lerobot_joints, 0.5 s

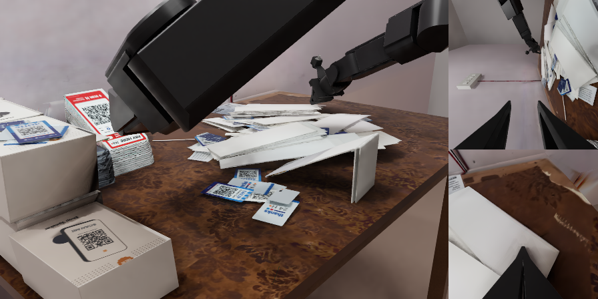R joints -46 26 47 -25 -60 -7 14, 631 -444 27, 72 -20 -66, -28 -96 -1, 0. L joints 34 -43 -57 65 -32 24 59, 471 189 185, 23 -97 0, 1 0 -100, 38. Camera -189 734 358, 68 -65 -33, -69 -72 -1
{"right_j1.pos": -45.7, "right_j2.pos": 26.0, "right_j3.pos": 46.6, "right_j4.pos": -24.6, "right_j5.pos": -59.7, "right_j6.pos": -6.7, "right_j7.pos": 13.9, "right_grip.pos": 0, "left_j1.pos": 34.0, "left_j2.pos": -42.8, "left_j3.pos": -56.9, "left_j4.pos": 65.0, "left_j5.pos": -32.0, "left_j6.pos": 24.2, "left_j7.pos": 59.2, "left_grip.pos": 38}

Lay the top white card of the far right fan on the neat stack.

{"right_j1.pos": -43.7, "right_j2.pos": 31.8, "right_j3.pos": 46.0, "right_j4.pos": -38.3, "right_j5.pos": -59.7, "right_j6.pos": -14.2, "right_j7.pos": 20.5, "right_grip.pos": 0, "left_j1.pos": 34.0, "left_j2.pos": -42.8, "left_j3.pos": -56.9, "left_j4.pos": 65.0, "left_j5.pos": -32.0, "left_j6.pos": 24.2, "left_j7.pos": 59.2, "left_grip.pos": 40}
